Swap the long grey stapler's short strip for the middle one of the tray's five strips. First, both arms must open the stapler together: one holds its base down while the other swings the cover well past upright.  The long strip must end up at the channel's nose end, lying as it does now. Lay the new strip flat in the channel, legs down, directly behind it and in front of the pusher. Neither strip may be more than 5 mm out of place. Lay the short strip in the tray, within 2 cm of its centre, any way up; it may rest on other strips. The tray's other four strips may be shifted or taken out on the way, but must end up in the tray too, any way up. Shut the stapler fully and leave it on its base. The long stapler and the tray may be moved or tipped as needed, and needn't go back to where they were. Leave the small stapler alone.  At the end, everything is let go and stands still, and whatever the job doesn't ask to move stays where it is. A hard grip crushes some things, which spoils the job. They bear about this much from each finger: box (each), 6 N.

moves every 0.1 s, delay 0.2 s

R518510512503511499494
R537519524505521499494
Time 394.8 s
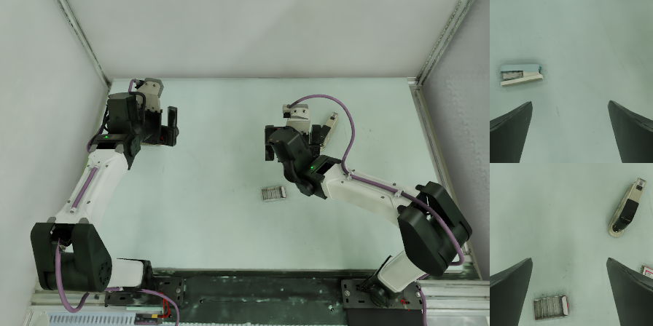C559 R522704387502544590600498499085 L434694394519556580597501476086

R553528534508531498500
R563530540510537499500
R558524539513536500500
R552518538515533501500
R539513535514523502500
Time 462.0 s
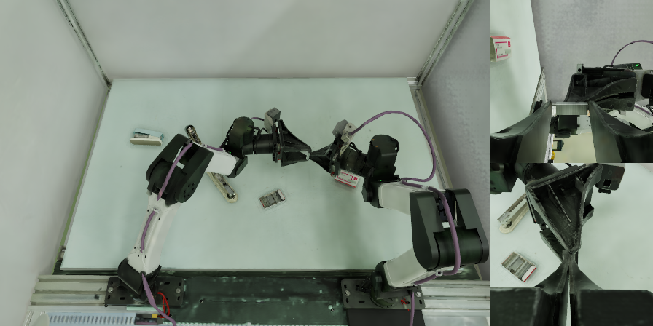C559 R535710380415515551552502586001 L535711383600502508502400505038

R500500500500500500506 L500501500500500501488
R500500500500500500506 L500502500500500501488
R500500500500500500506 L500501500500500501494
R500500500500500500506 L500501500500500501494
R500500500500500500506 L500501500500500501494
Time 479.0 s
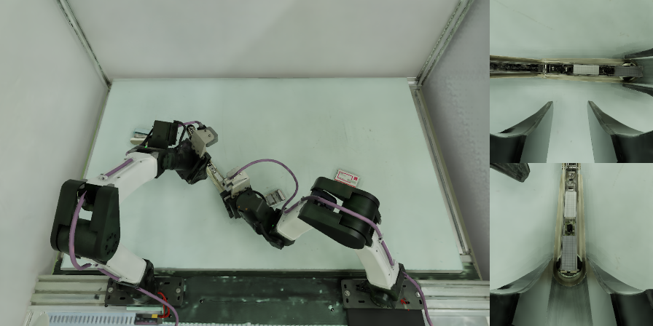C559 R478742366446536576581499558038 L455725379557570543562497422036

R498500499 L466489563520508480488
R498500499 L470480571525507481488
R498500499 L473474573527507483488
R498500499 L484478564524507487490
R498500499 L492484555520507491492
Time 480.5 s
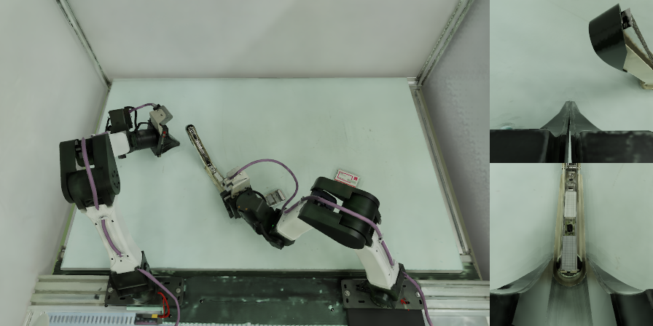C559 R478742366446536576581499558038 L437733409575543550557496418000

L499493500
L499497499
L500501498
L500504497
L500505497
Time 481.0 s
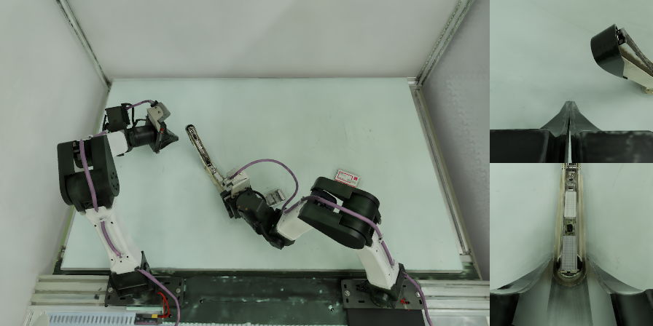C559 R478742366446536576581499558038 L436729411575540552557500418000

L500504498
L500505498
L500504498
L500504498
L500504498
L500504498
L510506504
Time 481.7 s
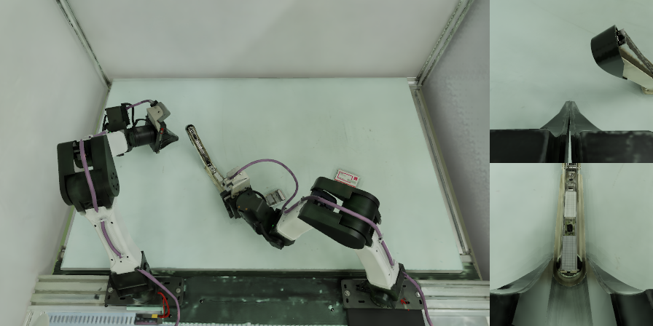C559 R478742366446536576581499558038 L436729410575540552557499418000

L520508510
L529510516
L536513520
L528508516
L516499512
L506485508502498502500
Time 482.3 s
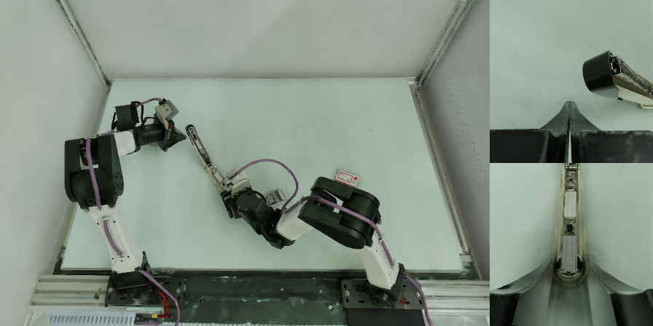C559 R478742366446536576581499558038 L445731412577541549556496417000

L505475504503498502500
L510461496504499503500
L514451488504499503500
L522452478502499502500
L529461468
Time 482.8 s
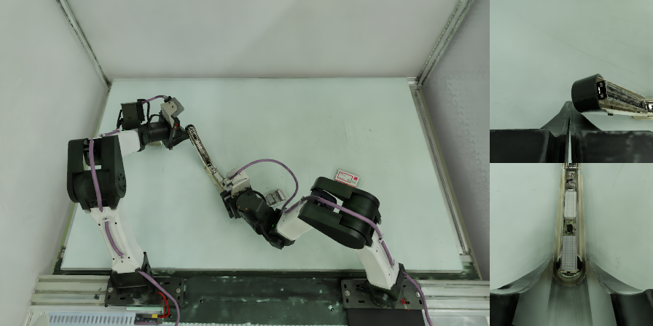C559 R478742366446536576581499558038 L447724412575541552558498418000

L533477462496501500500
L532488459494500501500
L525497469494500501500
L525502468495499501500
L525506467495499501500
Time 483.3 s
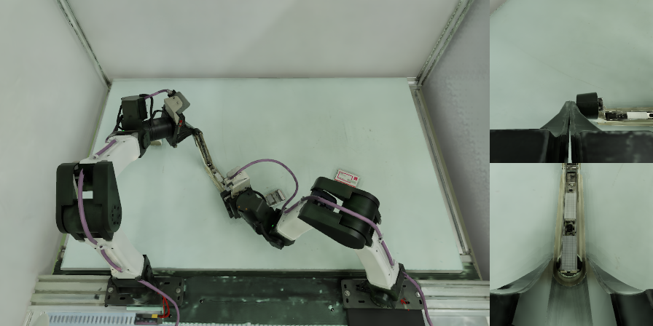C559 R478742366446536576581499558038 L456709400576539553557501418000

L520508472496499501500
L523506473
L523507475
L518508480
L520511480
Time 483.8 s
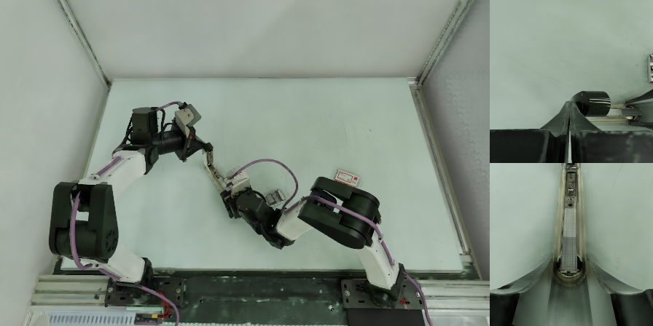C559 R478742366446536576581499558038 L464711388576541550556497417000

L518514484502497501500
L519521481503497501500
L519524481503498501500
L512514493504497501500
L509511500505497501500
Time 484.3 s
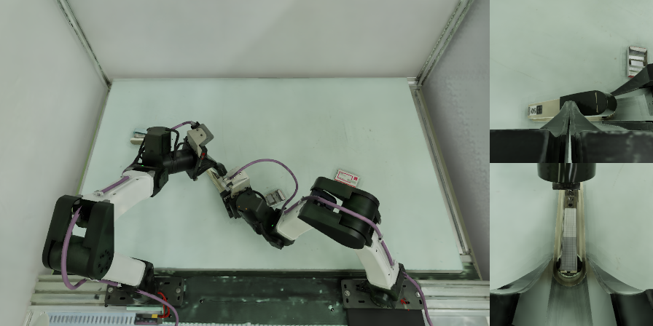C559 R478742366446536576581499558038 L471719376577544547555495416000

L508508503506497500500
L508512501505497501500
L508515500504498501500
L507513502504498501500
L505512503504498501500
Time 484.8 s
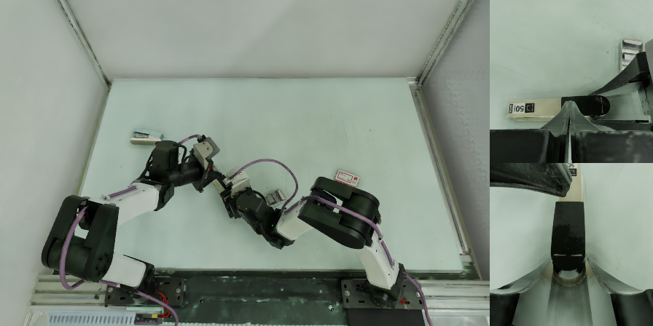C559 R478742366446536576581499558038 L474723373576543549556496417000

L505511503503498501500
L504507504503498501500
L504508504503498501500
L504510503503499501500
L504513502
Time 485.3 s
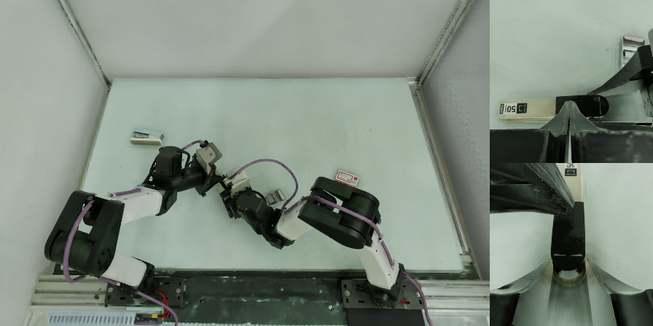C559 R478742366446536576581499558038 L475726372576542550556497418000

L504511502
L504506503
L503506502
L503506502
L502506502
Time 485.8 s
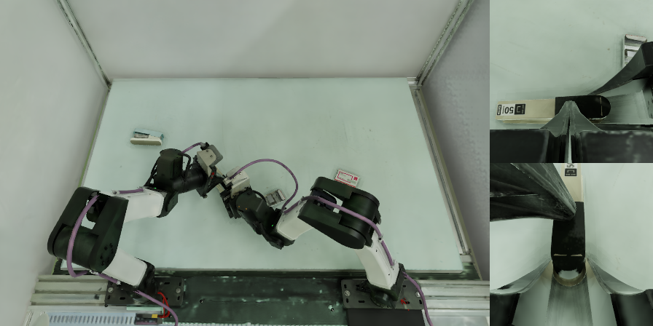C559 R478742366446536576581499558038 L475728372576541550556498417000

L502506502
L502506501
L501506500
L500506498
L499505497
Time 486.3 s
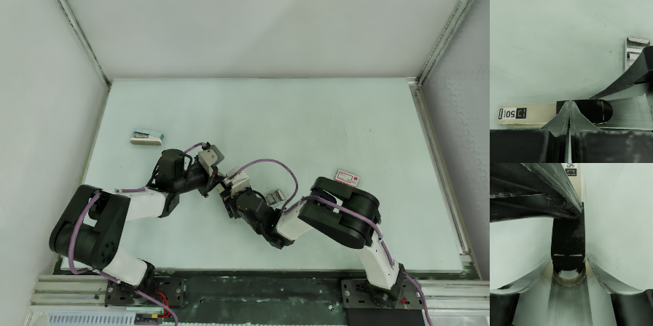C559 R478742366446536576581499558038 L476728373575540552557500418000

L498505497
L498505497
L499505497
L499505497
L498505497
L498504497
R500500500500500500524 L499494497
R500500500500500500524 L499484497
R499482499501500503519 L489475494498500501540
